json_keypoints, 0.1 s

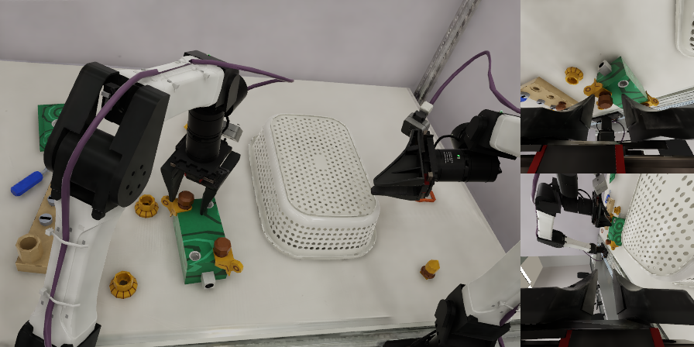R 240 -202 188, 23 94 -26, 18 -30 -94, 31. L 290 109 81, 0 -3 -100, -52 -86 3, 56. Camera -249 190 731, 66 -24 -71, -15 -97 19
{"right": {"points": [212.9, -314.2, 218.8, 235.5, -193.8, 211.4, 244.7, -209.2, 163.9]}, "left": {"points": [290.1, 112.9, 200.6, 270.5, 76.7, 81.6, 309.8, 141.8, 79.7]}}

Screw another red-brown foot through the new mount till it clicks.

{"right": {"points": [212.7, -314.1, 218.6, 235.3, -193.8, 211.3, 244.5, -209.1, 163.6]}, "left": {"points": [294.4, 113.1, 205.8, 296.3, 71.9, 86.8, 293.3, 148.0, 84.8]}}
